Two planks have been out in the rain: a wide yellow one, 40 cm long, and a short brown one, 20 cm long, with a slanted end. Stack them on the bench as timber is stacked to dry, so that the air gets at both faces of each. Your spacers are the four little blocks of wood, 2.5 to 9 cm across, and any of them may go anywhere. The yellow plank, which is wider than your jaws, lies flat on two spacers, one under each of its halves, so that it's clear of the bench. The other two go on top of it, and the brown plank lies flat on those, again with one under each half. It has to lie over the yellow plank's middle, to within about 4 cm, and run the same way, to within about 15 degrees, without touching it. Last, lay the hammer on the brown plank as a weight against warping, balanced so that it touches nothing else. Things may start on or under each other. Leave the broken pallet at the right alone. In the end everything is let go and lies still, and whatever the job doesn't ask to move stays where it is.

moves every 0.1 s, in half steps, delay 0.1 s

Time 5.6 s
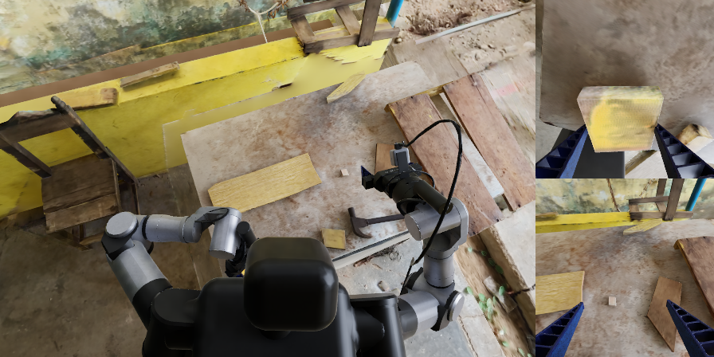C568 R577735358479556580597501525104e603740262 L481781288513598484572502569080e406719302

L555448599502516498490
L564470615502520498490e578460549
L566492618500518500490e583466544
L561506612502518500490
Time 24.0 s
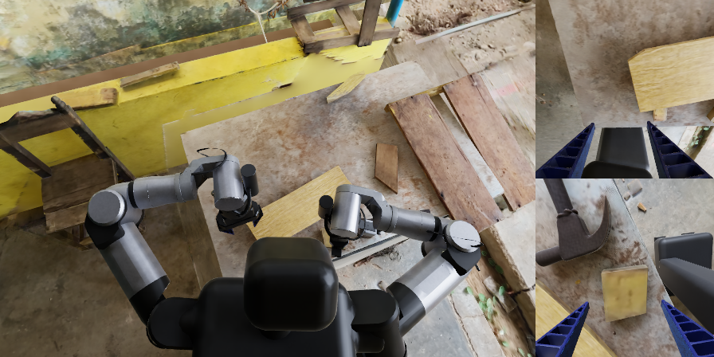C568 R549777309515599498488500401091e604707290 L475755312504599489594500535066e409686307

hold
hold
hold
hold
hold
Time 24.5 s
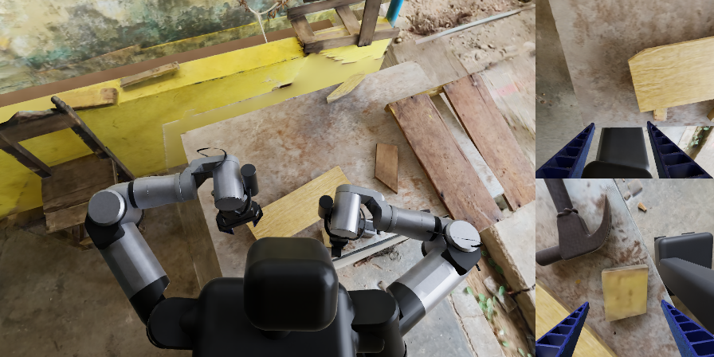C568 R549777310515599498488500401091e604708290 L475755312504599489594500535066e409686307

hold
R498514500
R498528500
R498536498
R499538496e500494502
R499530496e499486504
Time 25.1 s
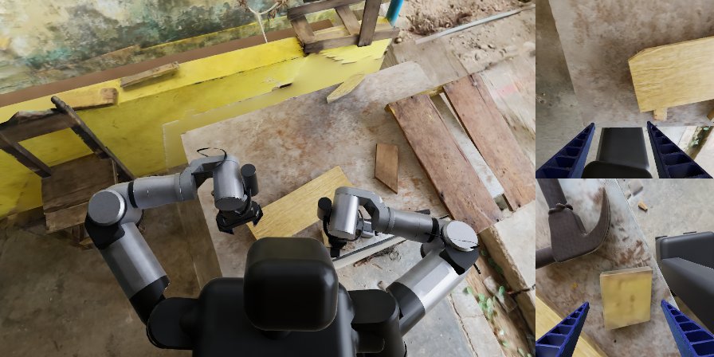C568 R548784309514599498488500401091e604709290 L475755312504599489594500535066e409686307

R504518501
R502508502500500500460
R500502502500500500460
R500502500500498500460
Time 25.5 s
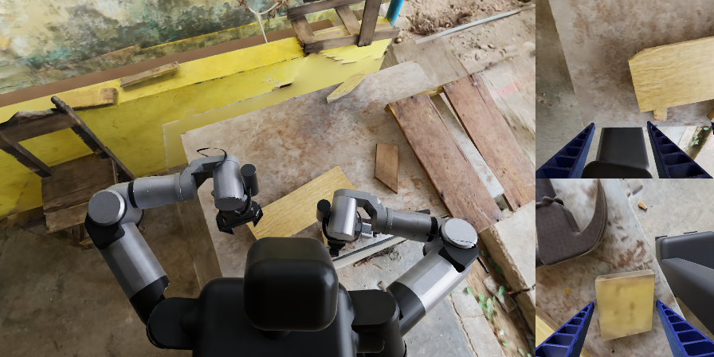C568 R549786310515599498488500401065e604708290 L475755312504599489594500535066e409686307

R500500498500498500460
R500500498500500500460
R498502498500500500460
R500502500
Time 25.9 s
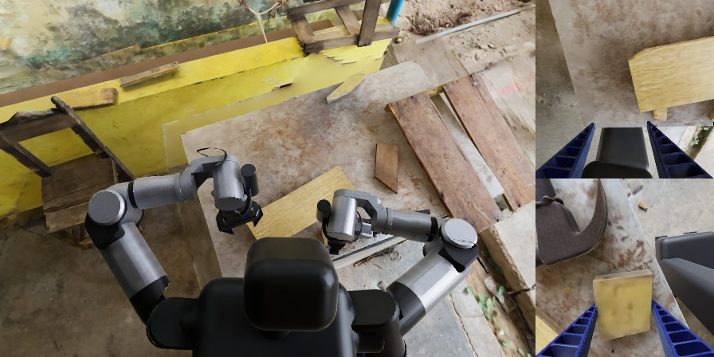C568 R549786310515599498488500401066e604707290 L475755312504599489594500535066e409686307

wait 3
R500488500
R500474500
R499444506500502500490
R496422509502506500490
R486426536504522501490e487448522
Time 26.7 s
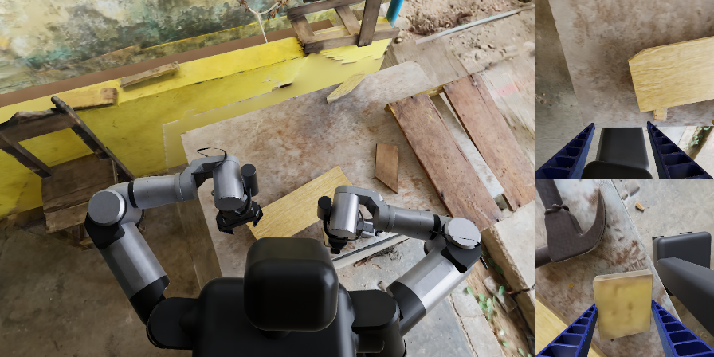C568 R548776310514599497486499401066e603703292 L475755312504599489594500535066e409686307

R479442553502536500490e475454532
R470468576500554502490
R464488585500566502490
R463498588500570502490
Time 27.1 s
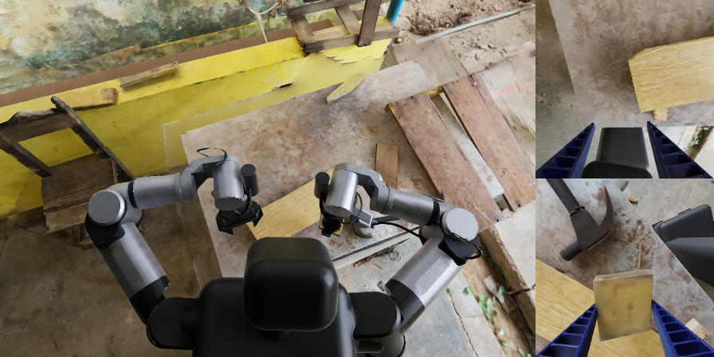C568 R541769325510599492445499416066e595698299 L475755312504599489594500535066e409686307

R461498590499570504490e449492539
R467506581499562504490e452490533
R471514574502554502490
R481532545500534500490
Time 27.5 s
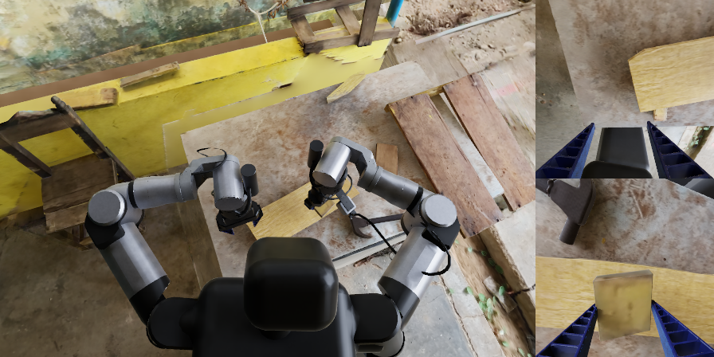C568 R535771339504599488417497444066e588699304 L475755312504599489594500535066e409686307

R488542526500518500490
R496536507500508500490
R500522500
R500510500
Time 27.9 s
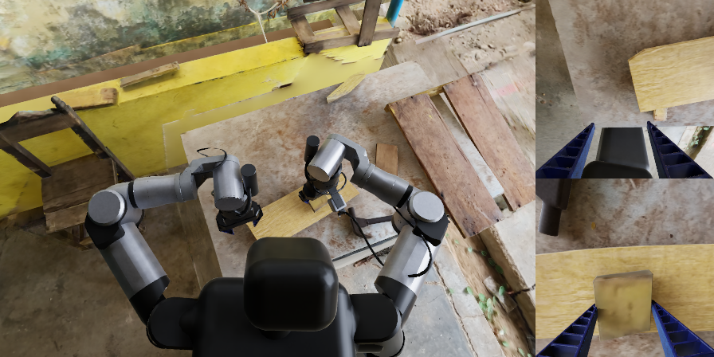C568 R534777343503599488413497450066e584701306 L475755312504599489594500535066e409686307

R500504500e500488502
Re500486502
hold
hold
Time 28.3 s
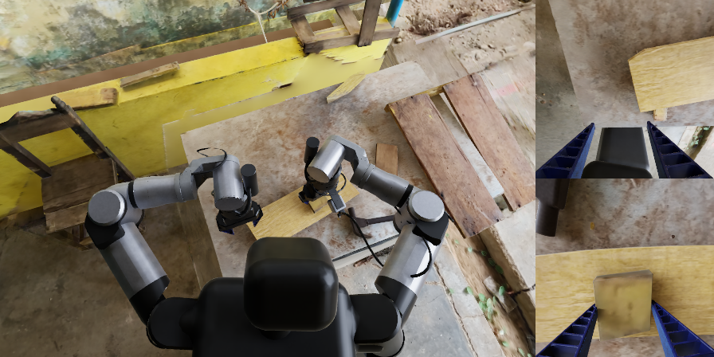C568 R534778342504599488413497450066e585700306 L475755312504599489594500535066e409686307

hold
R498500500500500500527 L516500493500500500494
R500500500500500500527 L529502486498498500494
R500500500500500500523 L563520470496498499500
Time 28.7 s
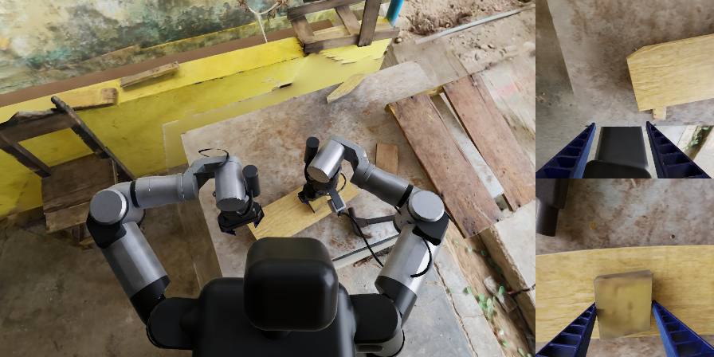C568 R534778343503599488413497450087e585700306 L478755310505599488594500535061e413687309

R500500500500500500505 L590538459494496499500
R500486500 L606562450492496498500
R500474500 L608578451495494497500
R509442506500490500500 L580572459494496499500
